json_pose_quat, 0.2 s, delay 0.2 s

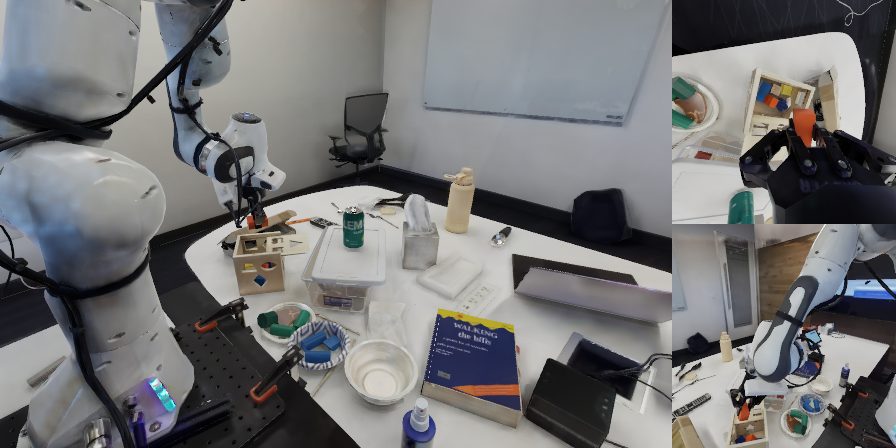R 429 357 211, 12 31 -94, 31 89 34, 31. Camera -20 -459 646, 62 64 -45, 71 -70 -2
{"arm": {"position": [0.429, 0.357, 0.211], "rotation": [0.035, 0.166, 0.971, 0.167], "gripper": 0.031}}

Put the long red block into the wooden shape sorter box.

{"arm": {"position": [0.433, 0.366, 0.202], "rotation": [0.030, 0.175, 0.969, 0.172], "gripper": 0.000}}
